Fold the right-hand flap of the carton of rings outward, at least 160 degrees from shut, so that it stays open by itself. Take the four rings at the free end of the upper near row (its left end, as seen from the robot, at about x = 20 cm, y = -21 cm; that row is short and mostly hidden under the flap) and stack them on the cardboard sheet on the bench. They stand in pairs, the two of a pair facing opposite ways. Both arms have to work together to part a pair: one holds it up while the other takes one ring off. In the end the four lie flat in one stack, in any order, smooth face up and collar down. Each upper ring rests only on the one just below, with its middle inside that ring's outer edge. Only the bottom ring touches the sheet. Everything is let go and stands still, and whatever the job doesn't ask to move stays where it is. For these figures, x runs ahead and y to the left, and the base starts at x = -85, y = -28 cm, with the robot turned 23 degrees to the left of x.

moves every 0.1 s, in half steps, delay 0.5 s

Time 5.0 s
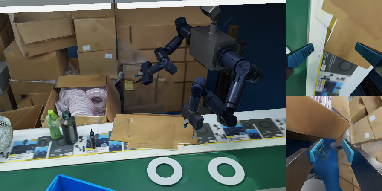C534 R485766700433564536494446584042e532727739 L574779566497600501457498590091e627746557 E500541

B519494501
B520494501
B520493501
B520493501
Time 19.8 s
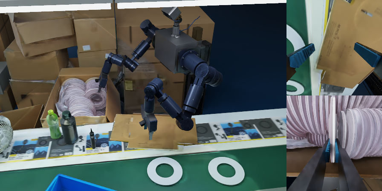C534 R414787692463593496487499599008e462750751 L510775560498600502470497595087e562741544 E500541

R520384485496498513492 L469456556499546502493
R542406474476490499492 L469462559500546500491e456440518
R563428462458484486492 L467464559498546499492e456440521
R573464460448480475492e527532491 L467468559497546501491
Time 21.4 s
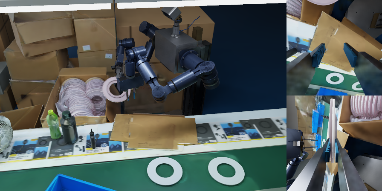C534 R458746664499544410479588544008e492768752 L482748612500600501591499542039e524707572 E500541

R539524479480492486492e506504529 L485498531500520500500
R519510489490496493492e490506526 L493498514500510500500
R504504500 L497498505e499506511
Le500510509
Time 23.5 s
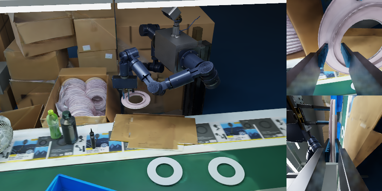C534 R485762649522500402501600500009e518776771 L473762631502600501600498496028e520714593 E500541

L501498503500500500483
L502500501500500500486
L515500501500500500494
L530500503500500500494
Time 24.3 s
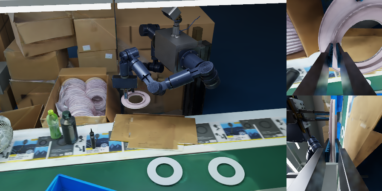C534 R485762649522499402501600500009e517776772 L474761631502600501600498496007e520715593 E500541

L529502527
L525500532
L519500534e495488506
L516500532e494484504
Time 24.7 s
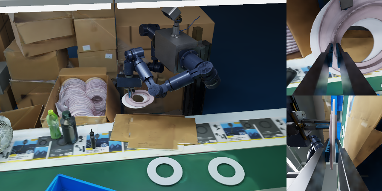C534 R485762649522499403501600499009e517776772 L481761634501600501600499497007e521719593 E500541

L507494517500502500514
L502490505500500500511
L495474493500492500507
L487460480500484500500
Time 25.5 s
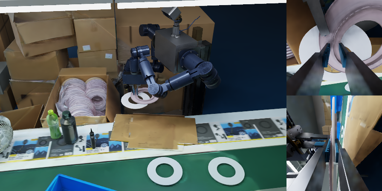C534 R485763649522500402501600500009e517776772 L488760643502600500600498497020e521719595 E500541

L463502442500454500511
L474502461500468500508
L486502482500484500500
L497500496
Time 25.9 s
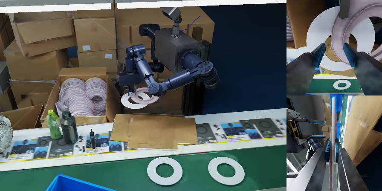C534 R485763649522500402501600500009e517776772 L482756632503600500596497529046e520715591 E500541

hold
hold
hold
L497516496503496504500
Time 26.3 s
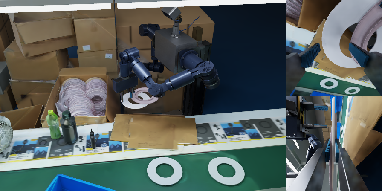C534 R485763649522500402501600500009e517776772 L475757622503600500582497557063e521714586 E500541

L495534491503492508500
L497540492502494505500
L499540497
L500524500500500500486
L500506500500500500486
L500500500500500500482
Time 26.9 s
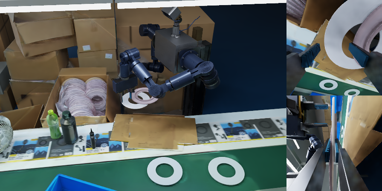C534 R485763649522500402501600500009e517776772 L474759620500600502580499560063e521715585 E500541

L500500500500500500485
L500500500500500500489
L499500502500500500489e501508507
L500500500500500500489e501508507
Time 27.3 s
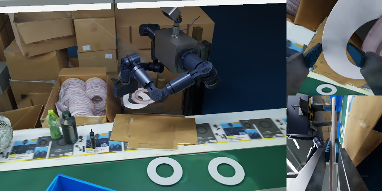C534 R485763649522500402501600500009e517776772 L474765620499600502579499561053e523721583 E500541

hold
hold
hold
R501500503500500500514
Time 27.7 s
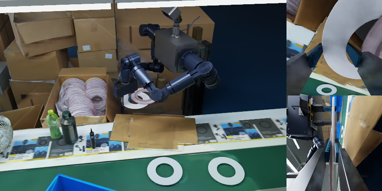C534 R485762649522500402501600500009e517776772 L474765620499600502579500561048e523721583 E500541

R504500506500500500508
R516502523
R526500537e516502545
R534502536e519500552
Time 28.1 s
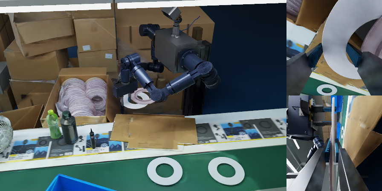C534 R484762649521500402501600500009e517776772 L474765619498600502579500562048e523721583 E500541

R538502532
R524498518502500501482
R510496507502500501482
R504496502e487502518 L495508487
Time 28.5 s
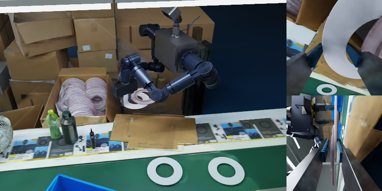C534 R486761651521499402501600499018e519776774 L474765619498600502579500562048e523721583 E500541

Re481502520 L492514470
L510524447500504500490
L529534432
L543542421498504499490
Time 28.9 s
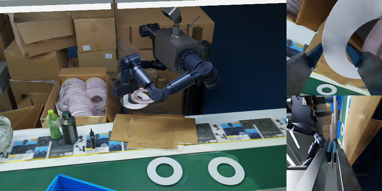C534 R492761658521500402501600500004e524776782 L474765619498600502579500562048e524722583 E500541

Re484500515 L549546417499508497490
R498500504502500487496e486500515 L552548414499508497490
R497500505504500478496 L552546414498506499490
R498498508509500458496 L551548418498504499490
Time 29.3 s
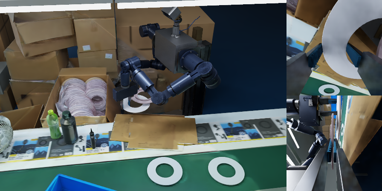C534 R493761658521500402501600500004e522776784 L474769611498600502580500560048e526725577 E500541

R498496514513500440496 L548550423498504499490
R496496513517500424496 L529556454
R493496510520500408496 L510560483
R491500500520500403496 L502546496
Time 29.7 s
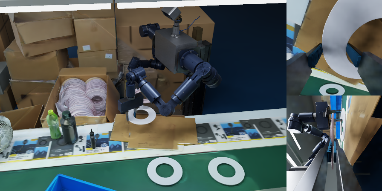C534 R493761659521500402504600501004e520776786 L483777596499600501583500556048e536733564 E500541

R490504493520500403496 L500530500
R488504492521500401496 L500512500500502500514
R486502491521500401496
R488502488521500401496 L500500500500500500507
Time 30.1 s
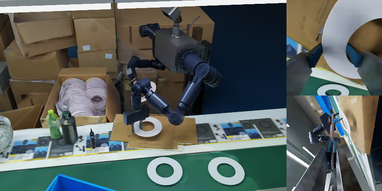C534 R492760661521500402557581512004e523776785 L493790580500600500584500554048e549740553 E500541

R490502484521500401497e509496462 L502498501
R490502480521500401497e508496460 L500478500
R490500475521500401496 L500458500
R492500474521500406496 L491430509
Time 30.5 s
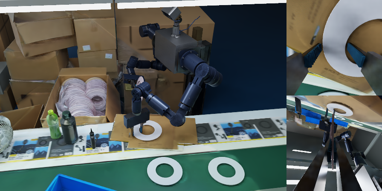C534 R490760660521499402595523521004e525776780 L493795580500600500585500553057e551743554 E500541

R492498474520500408497 L485408517500496500500
R493498479518502422497 L473396529500494500500
R493498483515502436496e487502496 L463394540500492500500
R495498487508500455496e480506510 L458398551501492503500e439412526
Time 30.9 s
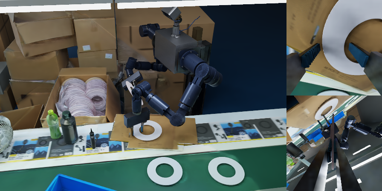C534 R487761656521499402575436517004e527775771 L494793580500600500585500553063e550741554 E500541

R495500491506500474496 L457402557501492503500e443406530
R497500496504500487496 L451428574500492500500
L445456594500492500500
Re482506523 L447476599500490500500
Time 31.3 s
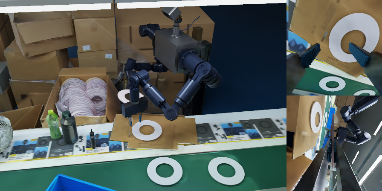C534 R486762651521500402518402504004e527774764 L490773584501600500582499557063e541731557 E500541

Re479508525 L451490601500492500500
L463494575499494502500
L475496550
L488498525
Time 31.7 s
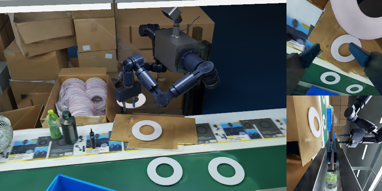C534 R485762650521500402500400500004e525774764 L481756595500600500578500562063e530716564 E500541

L497498505e497506514
Le500508509
hold
hold
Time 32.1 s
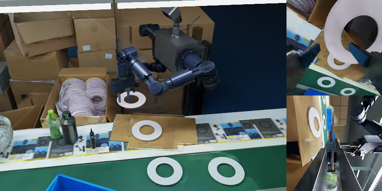C534 R486762650522500402500400500004e523775767 L470754616501600501575499567063e521708582 E500541

hold
hold
L500512500501498498500
L498526499
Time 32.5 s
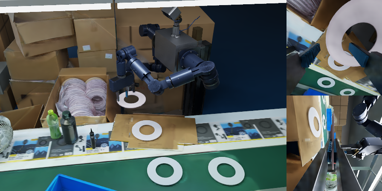C534 R486762650522500402500400500004e523775767 L468753618499600500574500567063e520708585 E500541

L499538497503500499500
L499546497504500497500
L500540500
L502530501e505532509
L500516500500500500486e504524511
L501506498500498500486
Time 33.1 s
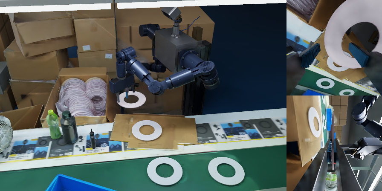C534 R486762650522500402500400500004e523775767 L469755618500600501573499568063e520709585 E500541

L500502500500500500482
L500502500500500500485
L500500500500500500488
L500500500500500500489
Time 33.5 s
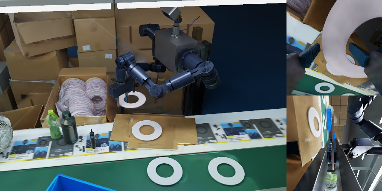C534 R486762650522500402500400500004e523775767 L469764617501600502573498568059e522715585 E500541

L500500500500500500489
hold
R499500502500500500514
R499500502500500500514
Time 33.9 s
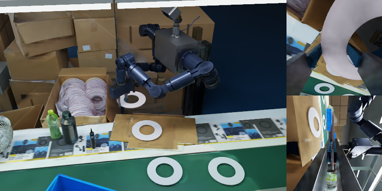C534 R486762650522500402500400500004e523775767 L469765617501600502573498568048e522716586 E500541

R499500515500500500509
R498500528
R489498546498498517500e483508540 L510500485
R480496559496498531500e471510550 L520500472
R468494538494494557500 L533512450499502502490
R461488517494492581500 L544526432497506501490
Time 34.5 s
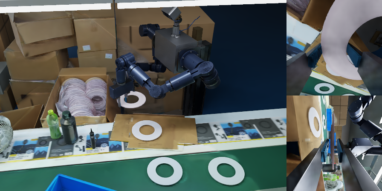C534 R485762650522500402500400500019e522775768 L469765617501600502573498568048e522717586 E500541

R456484512492492590500 L549540421498510499490
R454484513493490594500 L553546417500512500490
R454486513493490594500 L554550415497512501490
R454486513492488596500e437490506 L554550415497512501490
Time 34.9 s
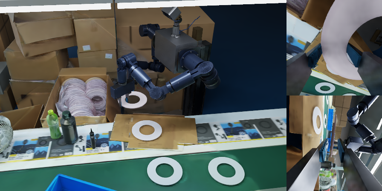C534 R482761660522502403519402502021e518776776 L471764614500600502575498566048e524719582 E500541

R451486514494484595500e428484503 L552552419498510499490e568526422
R451484514497482594500 L550554424498510499490e570520427
R451486514502478594500 L529556454500506500490
R449488513504474593500 L511560481
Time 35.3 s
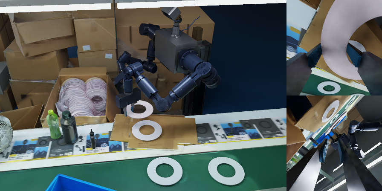C534 R472758663523512404578438511021e502776779 L481773598499600501580500560048e533730567 E500541

R451490514506474585500 L504546495
R455492514508474575500 L503530499
R466494510509478555500 L500512500500502500514
R474494508508486539500 Le502512510
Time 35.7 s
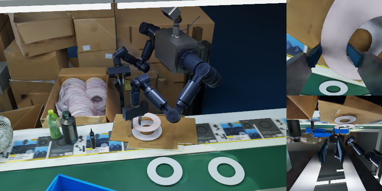C534 R462755666522526406597508525021e486772781 L492784581500600500584501554048e546736553 E500541

R480496506507488532500 L500500500500500500507e501514512
R484498506507488528500 L500500500
R481498507509488531500 L500476500
R479498507510486534500e473476487 L500456500
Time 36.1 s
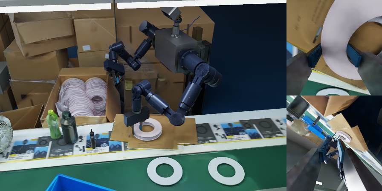C534 R454753668519541411571557542021e470764782 L493792580499600500584500554048e550740552 E500541

R467504517519480549500e462462486 L498450499
R455510525527476564500 L500450500
R443524539539476566500 L500472500
R439538553549480564500 L500494500
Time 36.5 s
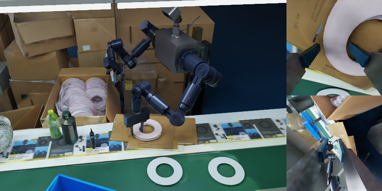C534 R449752670516552416546571553021e461757781 L493792579500600500585500553064e550741553 E500541

R440552564556490549500 Le501488489
R442568574560502536500 Le502486487
R447572577559508529500e501488452
R452574577560514522500e513504444
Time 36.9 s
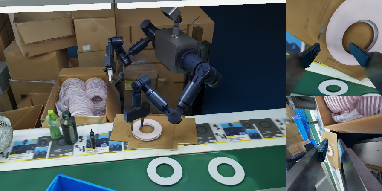C534 R441755674503570429506571570022e452748778 L493782579500600500585500553064e548737553 E500541

R461574552544510515500
R465570532526506510500
R474558516513504506500
R484546501e521530499
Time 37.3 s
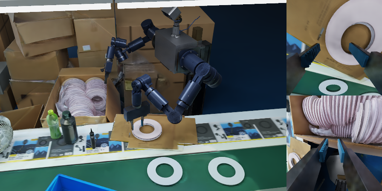C534 R428768689478591465482532593022e445737773 L494782580500600500585500553064e547736552 E500541

R492522498e517524497
R500506500
hold
hold
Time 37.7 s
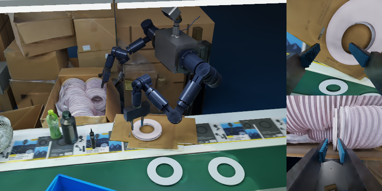C534 R420783699466594494487502599022e447738766 L494782580500600500585500553064e547736552 E500541

R498504499
R495506497
R493514497
R492520498
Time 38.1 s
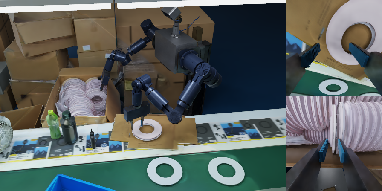C534 R418789700466594496487500599022e450742767 L493782580500600500585500553064e547735552 E500541

R492522498e512518497
R494522499e515520496
R495524493
R493526488
R495520493
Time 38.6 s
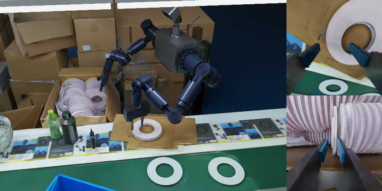C534 R417790699466594495487501599022e450742766 L493782580500600500585500553064e547735551 E500541

R495516497
R496508503500500500478
R499502506500500500478
R500500504501500498492
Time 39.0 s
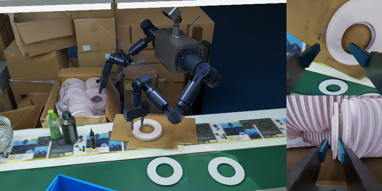C534 R415795698466594495487501599022e452745766 L494782580500600500585500553064e547735551 E500541

R499500502501500498492
R500500500500500500492e507508499
Re507510499
hold
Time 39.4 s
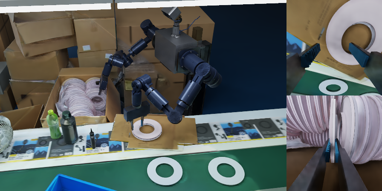C534 R414798697466594495487501599008e453745766 L493782580500600500585500553064e547735551 E500541

hold
R499482497 L498494504
R498462495 L497488507500502500500
R494432495498500508492 L493480514500506500500
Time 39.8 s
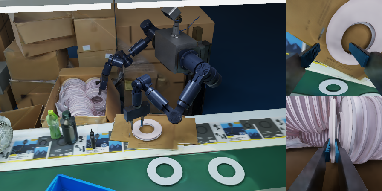C534 R414798698466594496487500599008e453746766 L493782580500600500585500553064e547735551 E500541

R492408494498500514492 L493474519500508500500
R492392494497500521492 L490466526499510502495
R492384494497500525492e497480470 L486460529499512502495
R499382493498500523492e500478458 L486454533500512500494e468458511
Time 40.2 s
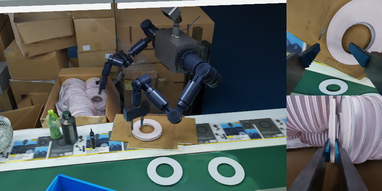C534 R414797698467594496488500599008e453746765 L493781580500600500585500553064e547735551 E500541

R507382490498500519492 L485452535500512500495e467452513
R512384488496498513492 L484450534500514500495
R519384487494498513492 L485450535500514500500
R544406473476492499492e507482461 L484452539500514500494
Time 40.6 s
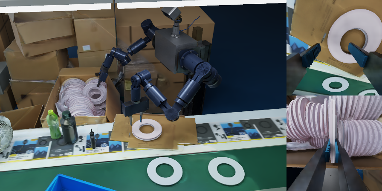C534 R412775696455589494487500599008e449739761 L491775585499600500588501548061e542731554 E500541

R565428458458484486492e517512473 L483456541500514500495
R574466453448480475492 L481458544500516500494
R577494451441476467492 L480460546500516500495
R583514449441476467492 L481466549499516502494
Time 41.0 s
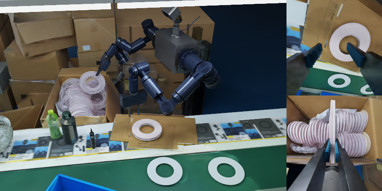C534 R414750694444582491486501599008e448732752 L488765592499600500592500540054e535722558 E500541

R588522447441476467492 L480470550499516502494
R593536445445476467492 L478476554500518500493
R594542443449478468492 L477482556500518500494
R593550445452482470492 L477488556500516500493e479490561
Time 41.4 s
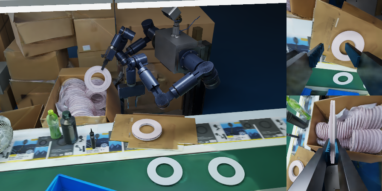C534 R428737685458580458476535590008e452735749 L484755601500600501596500529046e529715565 E500541

R591554446454484471492 L475492557500518500494e481494566
R588558447458482473492 L477494556500516500494
R588558447460484472492 L479494552500514500495
R584554452462486473492 L483494543500512500500
